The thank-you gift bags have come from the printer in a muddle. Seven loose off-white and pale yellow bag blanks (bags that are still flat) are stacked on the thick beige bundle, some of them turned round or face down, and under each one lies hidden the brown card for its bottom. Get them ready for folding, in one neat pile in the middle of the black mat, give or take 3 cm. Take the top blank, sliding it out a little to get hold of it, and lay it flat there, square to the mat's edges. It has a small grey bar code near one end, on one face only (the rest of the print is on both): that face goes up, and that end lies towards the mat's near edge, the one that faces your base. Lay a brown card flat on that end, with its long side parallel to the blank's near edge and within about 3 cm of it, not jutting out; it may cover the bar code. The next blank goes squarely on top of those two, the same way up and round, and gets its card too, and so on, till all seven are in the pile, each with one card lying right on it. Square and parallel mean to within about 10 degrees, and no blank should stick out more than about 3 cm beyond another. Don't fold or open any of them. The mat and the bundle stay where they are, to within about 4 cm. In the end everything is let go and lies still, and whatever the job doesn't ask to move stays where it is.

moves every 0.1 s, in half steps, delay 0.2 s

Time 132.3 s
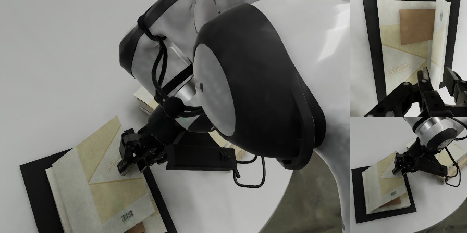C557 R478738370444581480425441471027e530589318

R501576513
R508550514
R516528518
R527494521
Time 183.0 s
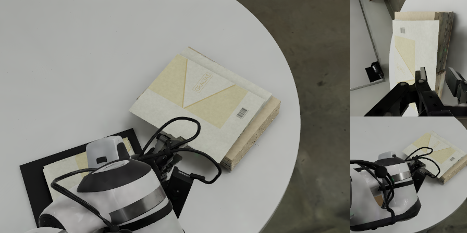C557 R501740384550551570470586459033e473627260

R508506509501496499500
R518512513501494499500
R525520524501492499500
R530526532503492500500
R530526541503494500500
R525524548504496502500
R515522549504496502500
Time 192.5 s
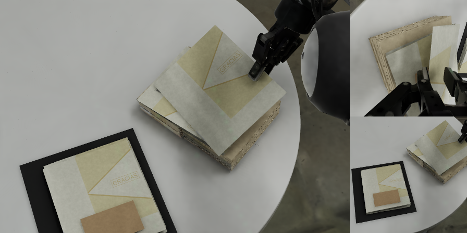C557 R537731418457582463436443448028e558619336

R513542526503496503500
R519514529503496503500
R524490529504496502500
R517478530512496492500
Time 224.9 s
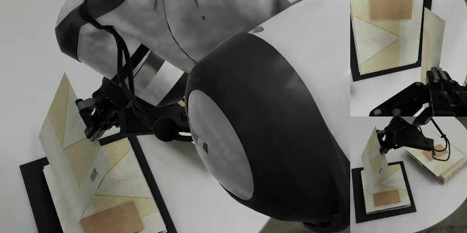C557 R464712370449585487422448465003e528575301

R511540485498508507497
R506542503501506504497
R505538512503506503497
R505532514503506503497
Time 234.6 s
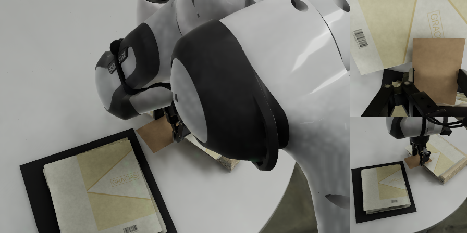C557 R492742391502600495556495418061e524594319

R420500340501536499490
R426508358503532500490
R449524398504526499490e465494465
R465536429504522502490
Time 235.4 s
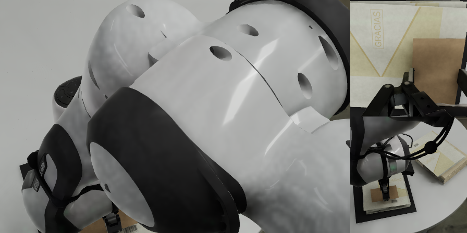C557 R469750352503600492537491408061e510591307

R491514511506506503490
R488504514506506503490
R488496514506506503490
R490494512506506503490
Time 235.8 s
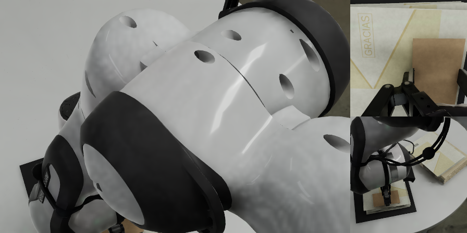C557 R470755350504600492536491407061e508594308

R491494511504506502490
R493494510504506502490
R493496507504506502490
R496496504
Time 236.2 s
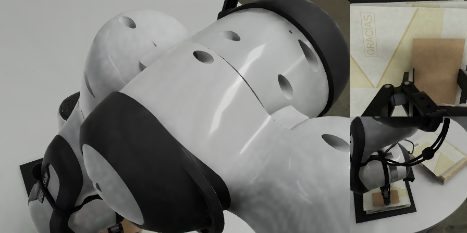C557 R469755351503600493535492407061e508595308

hold
hold
hold
hold
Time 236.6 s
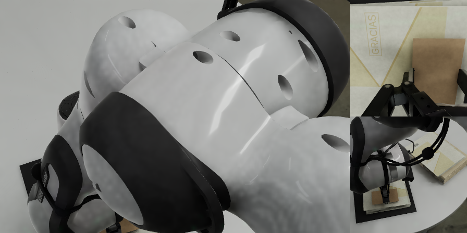C557 R469755352502600494534494406061e508595308

hold
R504498502
R504498502
R503498500
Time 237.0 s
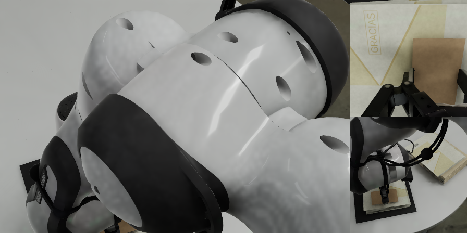C557 R468755352502600494533494406061e508595308

R503498500
R501498499
hold
R501498499500498500514
R501498499500498500514
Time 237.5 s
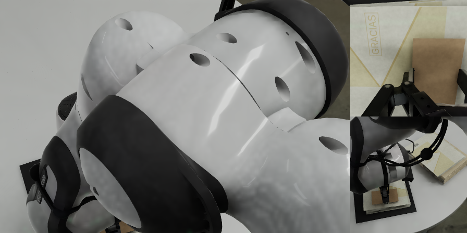C557 R469755352502600494533494406061e508595308

R501476499500498500514
R501456499500498500506
R522440518494508514500
R544430536488518528500
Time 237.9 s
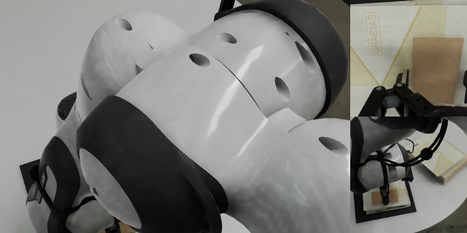C557 R468754352502600495533494406076e509594308

R577434568474532540500
R577448568476528536500
R595450594467538544500
R591452604468544533500
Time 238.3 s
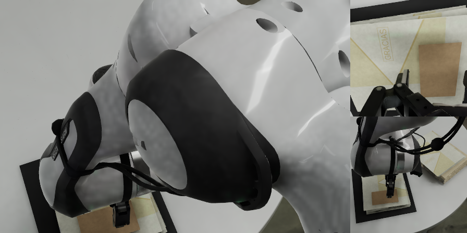C557 R474746359489599490523492403076e520589312

R583448622469548523500
R575448643474550505500
R565452650478552493500
R558468648479552484500
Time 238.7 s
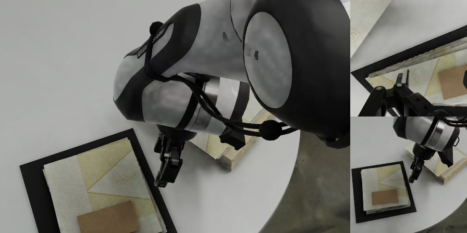C557 R492740375473594481501480402076e539588320

R559488647480550478500
R564516645487550468506
R568536647493550463506
R567554640502548460508
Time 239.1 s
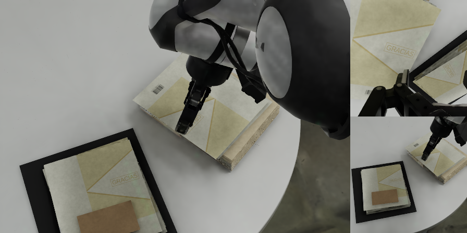C557 R503731396473594481473473408077e542591323

R564564634507546458500
R555568613508536465505
R547568595510528472500e483594540
R534568569508518482500
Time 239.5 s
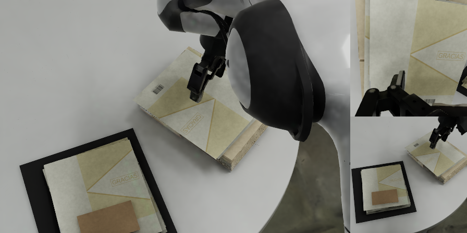C557 R513736415485598488447481417086e537601328

R529568552503510489500
R523558536502506493500
R520550528500504494500
R517534525
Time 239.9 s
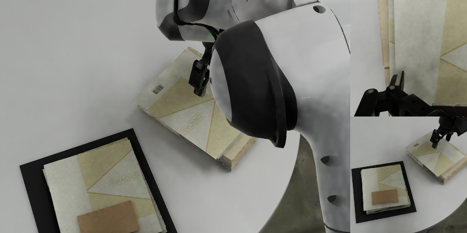C557 R516744423492599492439488422088e535610331

R516522520
R515514519
R516512518
R516512515
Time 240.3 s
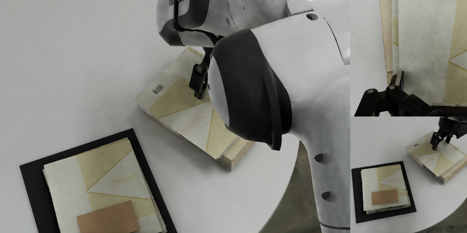C557 R516747424492599492438489422088e535614333

R518514513
R515514511
R508510506
R500504503
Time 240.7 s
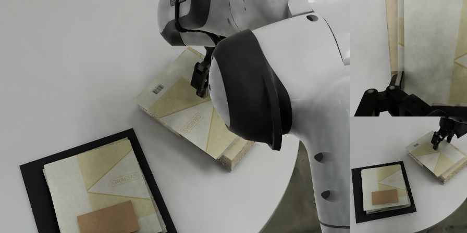C557 R518748425494600492437490423088e535615333

R494500500
R492496497
R496496496
R499496496
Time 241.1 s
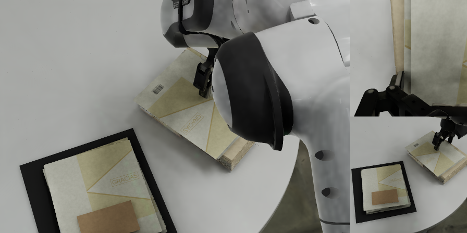C557 R519749426494600492437490423088e536617334

R502498496
R502498496
R502498496
R500498497
R500498497
R497496494
R496496493
R495496488
R493496487
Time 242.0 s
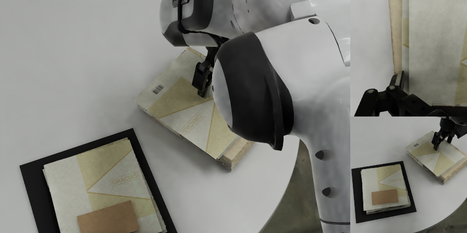C557 R518749426494599492437490423088e536617334

R494496484
R494496481
R494494481
R494494479
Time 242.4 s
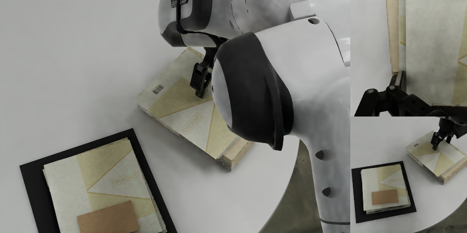C557 R517749426493599492437489423088e536617334

R492492480
R491492478
R490492477
R490492477
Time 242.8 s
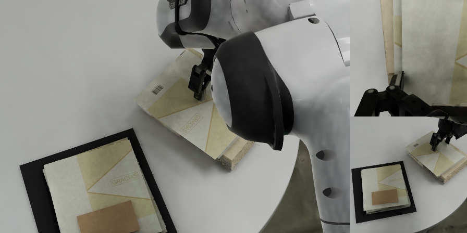C557 R516750424493599491437488423088e535616334

R490492477
R490490477
R490490477
R491488478
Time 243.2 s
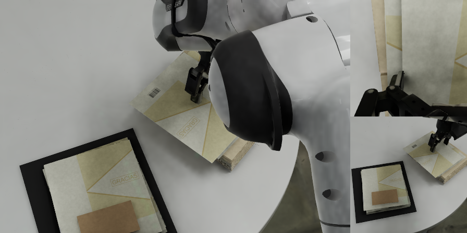C557 R515750422493599490438488423088e535615333

R494482479
R494478479
R488460473
R482446465
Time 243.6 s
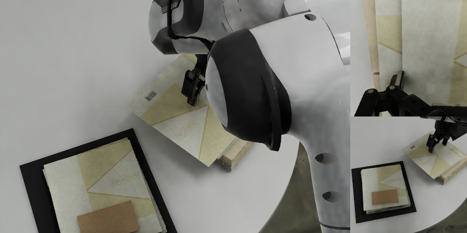C557 R513749421493599490438488423088e534613332

R458428446521526481491
R442420431535550465491
R452434433532544467494
R451444420534542455488
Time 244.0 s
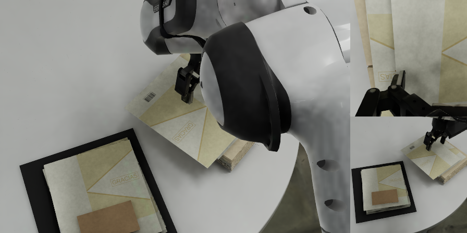C557 R509743418496600494432493427082e530607328

R476456435530534459488
R483458437535540446488
R488462454532534455495
R490478439538518441489
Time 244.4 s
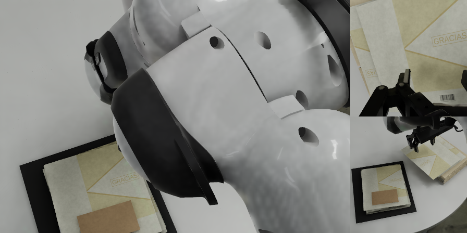C557 R499736408519598507420520443069e511600314

R492496426540502425489
R495518418542492415483
R490530419543486414491
R483534458545470434485e396630364
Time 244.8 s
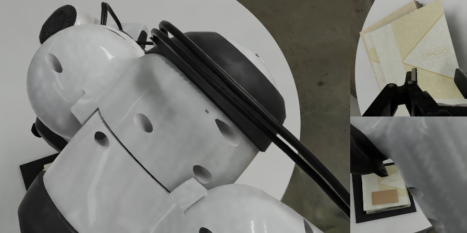C557 R496733396549585518427552455054e493603297

R477528499547454454492e424620380
R477518534543440476490
R478510547540430493500
R491496538527448500500
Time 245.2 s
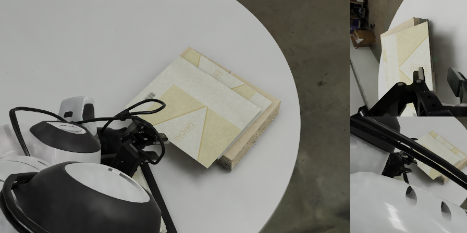C557 R491741385569559543457580459037e478619277

R501486521515470502500
R498480513507486502500
R492478512504492504500
R491478511504496504500
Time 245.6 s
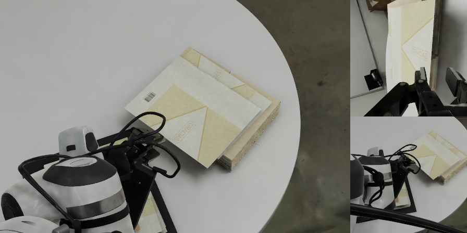C557 R491744389557550565469586460033e473630266

R494480508
R497484503
R499490499
R499496496
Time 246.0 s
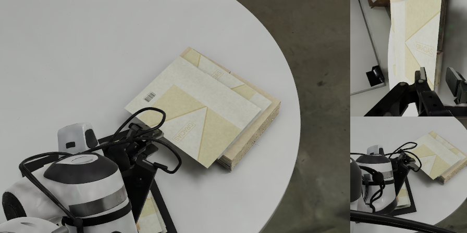C557 R490742391556550566469587461033e473630265

R499500496
hold
hold
hold
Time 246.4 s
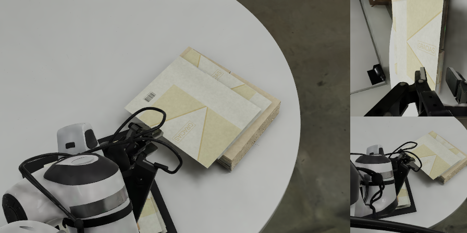C557 R489741390555550567469587462033e473630264

hold
R507510507
R512518513
R519526523
R524534532
R525538536
R523538539
